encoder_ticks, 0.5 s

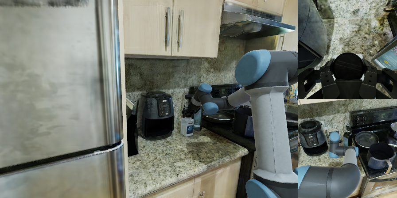R joints -195 -72 105 -157 -82 -12, 700 -17 154, 57 -1 -82, -2 -100 0, 52. Camera -156 649 516, 90 -37 -22, -38 -93 0
-174,1228,3243,260,1117,1915,52

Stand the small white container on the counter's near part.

-143,1154,3291,286,1119,1911,12
